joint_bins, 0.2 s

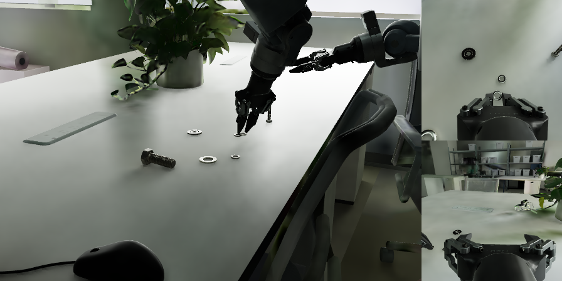R joints -94 77 59 117 17 -13 -34, 412 -330 137, 92 26 -29, 27 -96 -1, 103. L joints -19 -70 81 -100 -117 22 -47, 454 -93 27, 36 -30 -88, -64 -77 -1, 19. Camera 101 953 355, 36 -88 -31, -92 -38 0

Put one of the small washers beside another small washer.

128 128 128 128 128 128 128 255 129 125 128 131 128 128 129 33
